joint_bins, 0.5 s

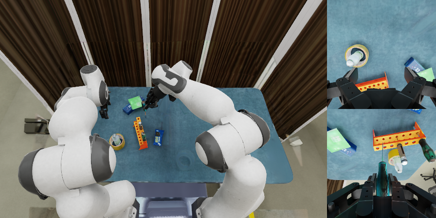R joints 30 14 -7 -112 51 121 32, 510 118 253, -17 63 -76, -98 -16 9, 22. L joints 21 -7 -11 -135 -2 128 -126, 479 335 232, 0 0 -100, 100 5 0, 85. Camera -91 20 1133, 55 0 -84, 1 -100 1

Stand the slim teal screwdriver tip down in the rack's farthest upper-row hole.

132 133 131 135 128 129 120 0 128 128 128 128 128 128 128 254
